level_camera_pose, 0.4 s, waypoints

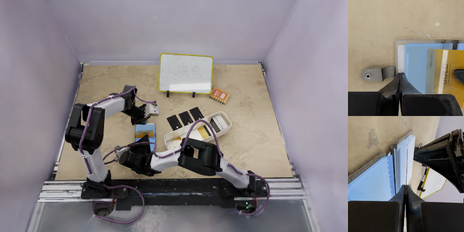R -135 924 401, -22 40 89, -4 -92 40, 1. L -145 935 488, 57 82 4, 8 -1 -100, 0. Camera 957, 1 87 49, 100 -1 0
R466731350478540589496408540001 L464734372557582504508499400000

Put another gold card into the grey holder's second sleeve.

R467731354478537590496407537000 L464734372556582504508499400000
